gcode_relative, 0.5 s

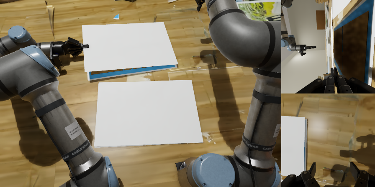R 728 -505 201, -1 12 -99, 5 -99 -12, 80. L 721 123 74, -5 -100 -7, 0 7 -100, 4. Camera 0 -7 852, 45 -11 -89, -21 -98 1

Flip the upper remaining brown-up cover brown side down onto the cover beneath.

T2 G91 G1 X0.7 Y-3.2 Z-0.3 A2.8 B-0.3 C0.0 S25.2
